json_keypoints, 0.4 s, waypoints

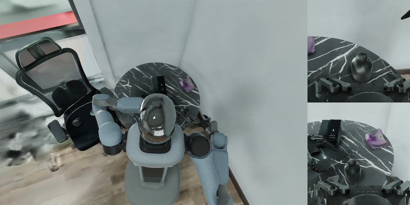R 298 -321 153, 78 25 -58, 29 -96 -1, 103. L 377 -204 94, 21 -74 -64, -96 -28 0, 103. Camera -193 11 1282, 47 0 -88, 3 -100 1
{"right": {"points": [204.5, -350.4, 223.1, 279.7, -262.0, 154.4, 315.7, -379.8, 152.6]}, "left": {"points": [351.6, -115.4, 170.7, 317.7, -221.1, 94.2, 436.2, -187.2, 94.0]}}

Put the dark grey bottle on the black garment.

{"left": {"points": [373.3, -180.3, 112.4, 339.8, -285.6, 35.1, 458.2, -251.3, 35.3]}}
